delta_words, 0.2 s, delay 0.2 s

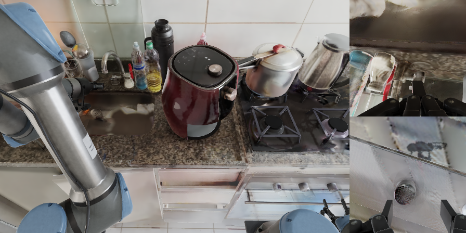R 659 922 304, 8 0 100, -95 31 8, 60. L -343 666 747, 31 60 73, -95 21 23, 0. Camera 751, -1 77 64, 100 1 0

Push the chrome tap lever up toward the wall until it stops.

R right 20 up 4 away 40 tipaway 2 ccw 3 tipleft 30 open 1 L right 19 down 30 away 58 tipaway 0 close 1
